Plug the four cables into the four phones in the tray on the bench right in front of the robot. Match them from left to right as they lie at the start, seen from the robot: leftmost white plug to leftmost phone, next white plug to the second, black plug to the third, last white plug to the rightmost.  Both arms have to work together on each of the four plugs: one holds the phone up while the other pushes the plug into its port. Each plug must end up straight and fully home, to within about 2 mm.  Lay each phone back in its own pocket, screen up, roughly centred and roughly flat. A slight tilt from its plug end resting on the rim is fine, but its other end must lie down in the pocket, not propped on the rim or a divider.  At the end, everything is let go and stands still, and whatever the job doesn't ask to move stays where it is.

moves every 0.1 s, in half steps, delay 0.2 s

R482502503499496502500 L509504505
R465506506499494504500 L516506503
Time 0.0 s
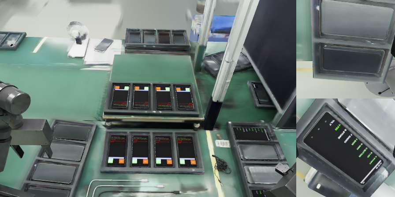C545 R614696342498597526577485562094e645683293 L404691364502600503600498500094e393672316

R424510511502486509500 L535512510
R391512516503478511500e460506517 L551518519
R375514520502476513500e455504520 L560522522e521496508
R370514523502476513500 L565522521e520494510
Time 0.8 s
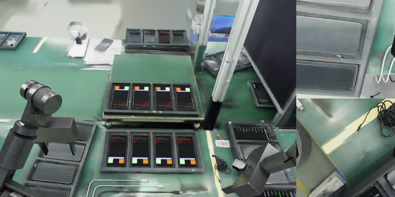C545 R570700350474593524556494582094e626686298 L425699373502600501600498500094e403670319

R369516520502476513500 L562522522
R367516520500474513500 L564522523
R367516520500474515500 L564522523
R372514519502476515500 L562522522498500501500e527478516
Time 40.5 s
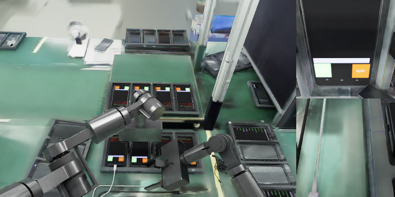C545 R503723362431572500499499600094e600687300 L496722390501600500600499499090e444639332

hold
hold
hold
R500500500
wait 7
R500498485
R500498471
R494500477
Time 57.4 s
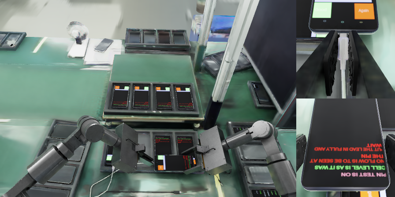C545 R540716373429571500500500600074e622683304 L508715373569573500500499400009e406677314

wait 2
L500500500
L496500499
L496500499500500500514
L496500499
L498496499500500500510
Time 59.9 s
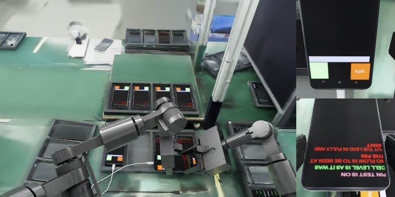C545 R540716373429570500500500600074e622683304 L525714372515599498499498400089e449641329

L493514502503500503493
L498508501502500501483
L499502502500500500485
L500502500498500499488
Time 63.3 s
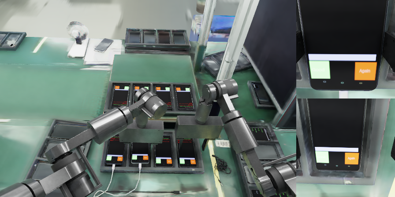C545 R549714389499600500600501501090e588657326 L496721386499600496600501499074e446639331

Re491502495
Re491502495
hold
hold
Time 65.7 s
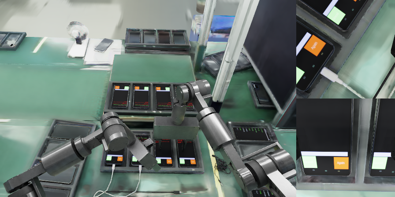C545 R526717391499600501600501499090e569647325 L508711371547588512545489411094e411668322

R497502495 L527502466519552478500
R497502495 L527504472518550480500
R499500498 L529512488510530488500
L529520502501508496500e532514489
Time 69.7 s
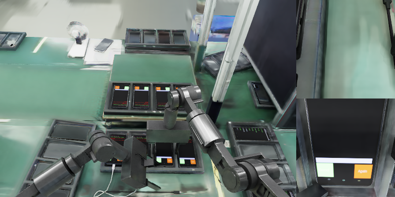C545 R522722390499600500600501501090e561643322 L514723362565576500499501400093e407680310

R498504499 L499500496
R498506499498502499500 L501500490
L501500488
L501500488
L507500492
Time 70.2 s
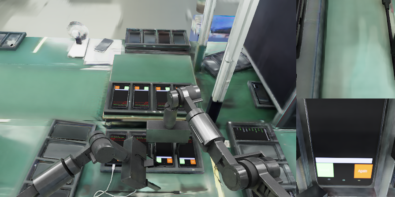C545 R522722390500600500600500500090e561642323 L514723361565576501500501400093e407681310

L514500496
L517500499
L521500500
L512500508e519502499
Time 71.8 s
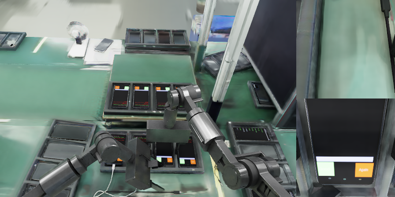C545 R522722390499600500600501499090e561641323 L518723361564577499499499400093e411680310

L501474504
L501476504
L501478504
L501488504
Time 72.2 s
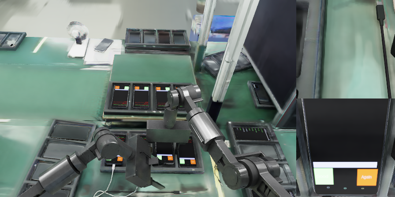C545 R522722390499600500600501499090e561641323 L518718361564577499499499400093e412679311

L499496504
hold
hold
R498500499
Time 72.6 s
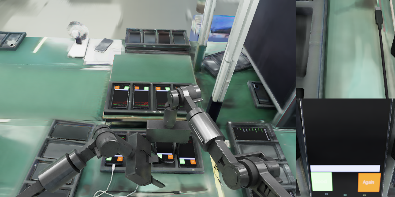C545 R522722390499600500600501499090e561641323 L518717361564577499499499400093e412679312

R498498499
R500500500500500500477
R500500500500500500477
R498500501502500501492
R500500500500500500494
R501502498500500500494
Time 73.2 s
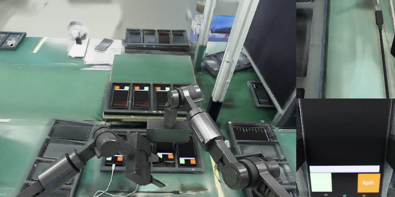C545 R522722390499600500600501500074e561641323 L518716361564577499499500400093e412679312

R500500500500500500494
R498500499500500500489
hold
hold
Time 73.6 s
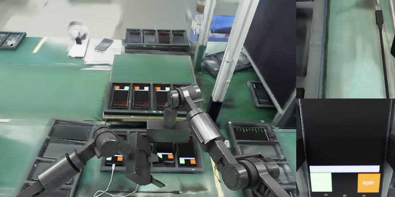C545 R522722390500600500600500499074e561641323 L518716361564577499499500400093e412679312

hold
hold
R501496498 L498496493
R500494494 L496494484
R500474492 L503490468501500498495
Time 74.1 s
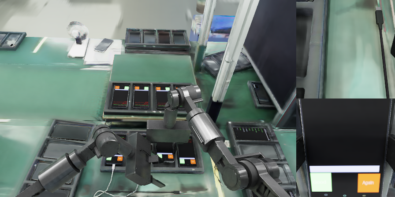C545 R522722390499600500600501499074e561642322 L518716361564577500499500400093e411679312

R500454494 L512484453501500498495
R510466488502522499490 L522494459501500498481
R519484478503546497490 L530504469501500498483
R524498467503558497490 L534510470499500498475
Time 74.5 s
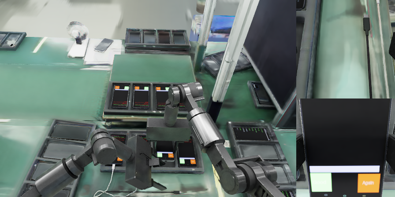C545 R523715388499600501600501492074e559646319 L519713355565576501500502400079e411682309

R527504466503562497490e506554471 L534510475499498498479
R527504466503562497490e511550476 L531510478499498498479
R528502469504562495490 L529510479499500496484e526518476
R530502469506564495490 L516506488499500498494e518512482
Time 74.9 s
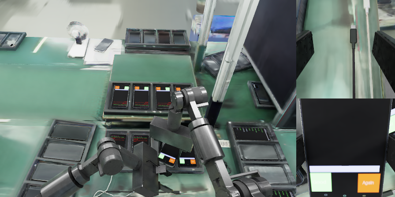C545 R528715381503600502586499449074e558656312 L526715350567575502501501400046e415684305

R530504469505562497490 L504502493
R526502468503562497490e513532483
R526502468503564497490e520530489
R532502470506562495490
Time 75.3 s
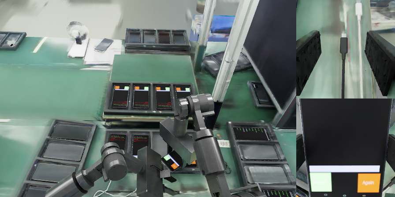C545 R534715374507600503551499414074e558663307 L529716348568574501501500400041e418686303

R530502467504562495490
R520502473502548499490
R514500481502534499490e523518500
R507500492501518498490e532512513 L506508500
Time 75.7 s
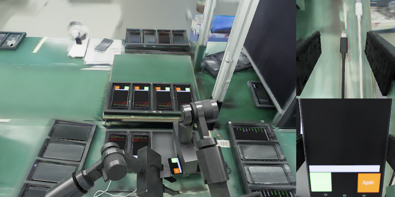C545 R540716369511599502509501400074e560668304 L529716348568574501501500400041e418686303

R506500500 L510516501
L510516501
L508514500
Re520504510 L504508499
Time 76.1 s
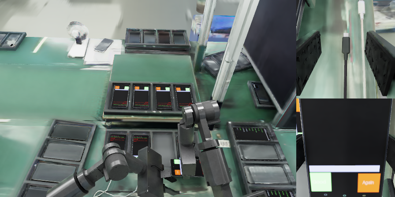C545 R541716367512599501501500400074e563669305 L530718349567574501501500400041e418686303

Re520504510
R503500503
hold
hold
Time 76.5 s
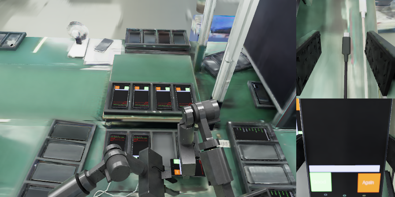C545 R541716367512599501501501400073e564669305 L530720349567574501501500400041e419687302

hold
hold
hold
hold
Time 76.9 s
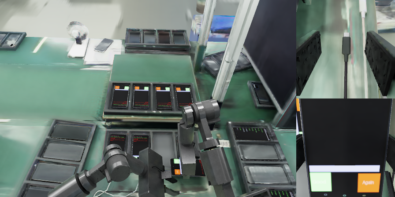C545 R541716367512599501501501400073e565669306 L530720349567574501501500400041e419687302

hold
hold
L504508499500500500488
L509516498500500500488
L509520496500500500485
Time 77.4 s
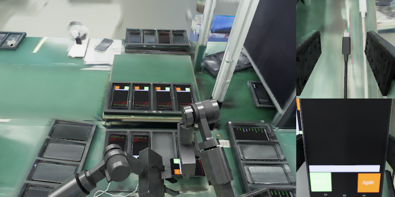C545 R541716367512599501501501400073e565669306 L531720349567574501501500400034e419687302

L509520496500500500488
L505518497
L502516499
L502512501
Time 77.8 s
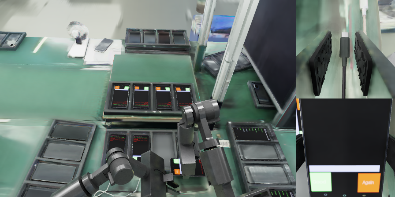C545 R541716367512599501501501400073e565669306 L532724348567574501501500400020e420688301

L500508500
hold
hold
hold
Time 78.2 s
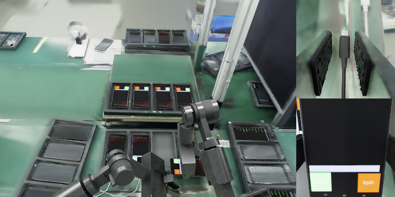C545 R541716367512599501501501400073e565669306 L533725348568574501502500400020e420688300

hold
L500500500500500500490
L500500500500500500490
L500498500500500500486
Re520504510 L500496500500500500488
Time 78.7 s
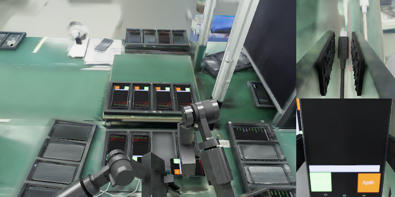C545 R541716367512599501501501400073e565669306 L533725348568574501501500400012e420688300

Re525504514 L500498500500500500492
L500498500500500500492
L487484502501500502492
L473468507
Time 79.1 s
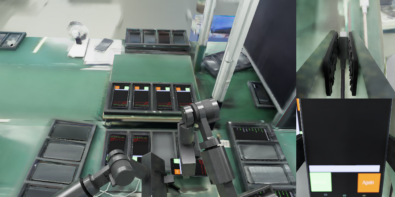C545 R541716368512599501501501400073e567670307 L533725348568574501501500400009e420688300

R500500494 L455460510501500502492
R500500487e523508507 L444458515503500505492
R499502466e523518498 L445456526503500505492
R502504451499498498490 L456456531501500504492
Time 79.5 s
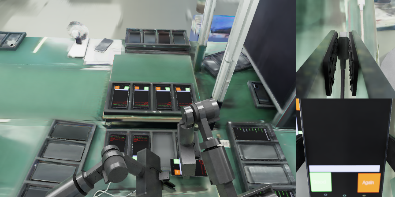C545 R540716366512599501501501400073e568671307 L525718349565576502501502400009e416686303

R501504467 L469456541e495474532
R500502492 L481456551e503470534
L490464541
Re518498516 L494474529
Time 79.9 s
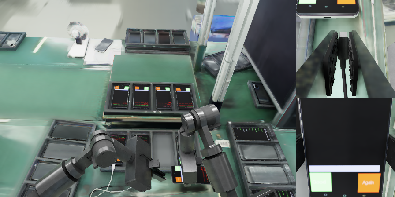C545 R541716360513599500502500400073e571674306 L517709357564577502501502400009e412681309

Re520498516 L504492514
L515506500
L516510494
L514512494
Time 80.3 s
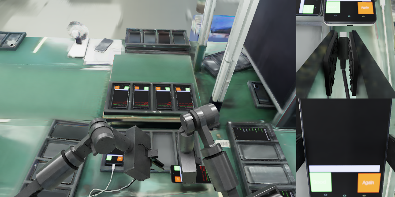C545 R541716360513599501502500400073e572674307 L517706362564577503501502400009e413678313

L507506498e495498503
Re512496510 Le492496506
Re510498509
hold
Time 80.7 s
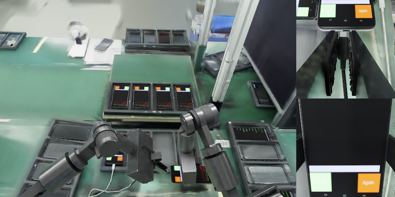C545 R541716360513599501502500400073e573674307 L520708360564577502501502400009e414678312

hold
hold
L501506498
L501512498500498500492
L501514498
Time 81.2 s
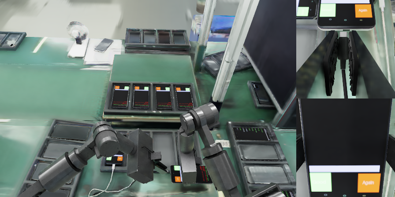C545 R541716360513599501502501400073e574673308 L520708360564577502501502400009e414678312

L501514498
L500506500
hold
hold
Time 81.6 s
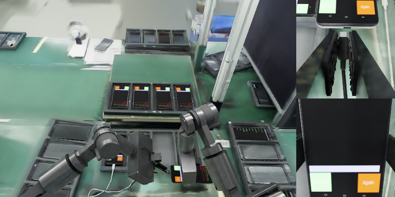C545 R541716360513599501502501400073e574673308 L520710360564577503502502400009e414679311

hold
L501506496
L502510492
L504508495
L506504500
L511502499
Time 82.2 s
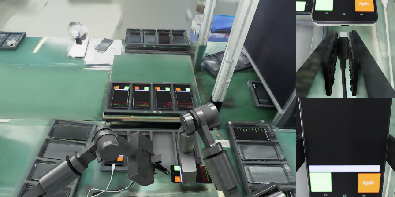C545 R541716360513599501502501400073e574673308 L520712360564577503502502400009e414680311

L513502500
L515502500
L515500500
L516500501
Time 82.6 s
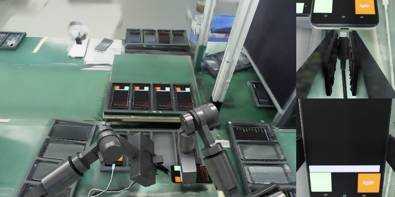C545 R541716360513599500501500400073e574673308 L522712360564577503502502400009e416680311

L518502501
L511500499
hold
hold
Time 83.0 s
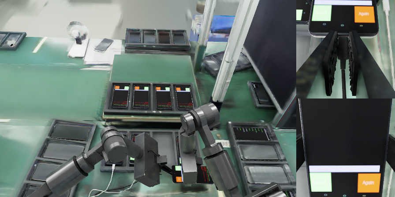C545 R542716360514599500501500400073e574674308 L525713360564577503502503400009e418679311

hold
L498500501
L494500500
L492500500500500500514
L492500500
L492494500500500500507
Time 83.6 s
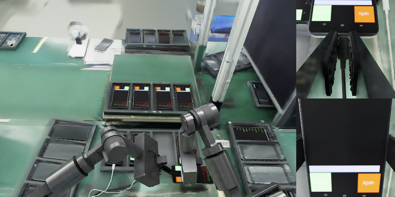C545 R542716360514599500501500400073e574673308 L524712360564577503502503400016e418679311

Re514496510 L494488500
Re515496513 L484466499
L473446498
R487498515497474503490 L486460492500500500517
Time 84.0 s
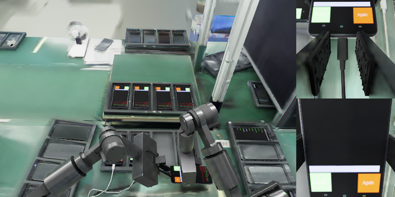C545 R541716360513599501502500400073e575673309 L522709359564577503501502400023e416679312

R476498533494446505490 L503480484500500500517
R474496540495438503490 L512492479500502500523
R473494542497438503490 L516498475500502500519
R474494540494438505490 L515498477498502499523
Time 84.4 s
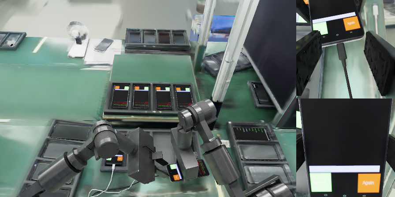C545 R537716365511599501535498406073e576669313 L521703357564577503501503400054e415678313

R473494542494438505490 L516498475498502499519
R473494542496438505490 L517498478500500500522
R473494542496438505490 L517500478500502500516
R473494542495438503490 L508500488
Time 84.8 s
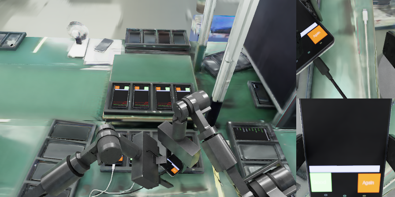C545 R531715374506600502575497434073e576661320 L525703352564577502500502400089e417679312

R473494542495438503490 L501500496
R474494540494440505490
R474494540496440505490
R483510528497460503490
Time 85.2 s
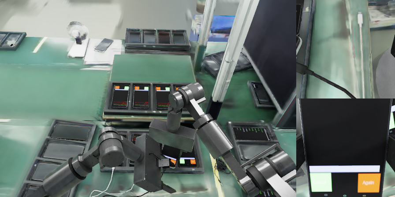C545 R525715383503600500597498478073e572651324 L526703350564577501499502400094e418679311

R489526518498478501490
R492528512498490501490
R497528510
R502520507
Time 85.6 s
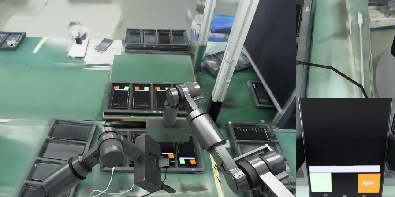C545 R522719387501600499600499501073e563645323 L526703350564577501499502400094e418679311

R500510506
R500502506
R503498505
R503496505
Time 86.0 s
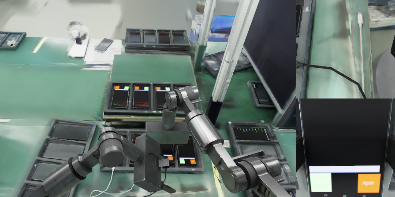C545 R522722388501600499600499501073e561643322 L526703350564577501499502400094e418679311

R501496504
R501496504e511506505
R501496504e511506505
R501498502e509508505
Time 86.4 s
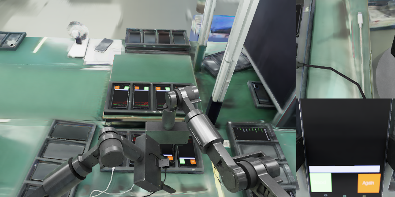C545 R522722388501600499600499501073e561642322 L526703350564577501499502400094e418679311

Re510508503
Re510508503
Re508508502
R500498500500500500508 L512510510
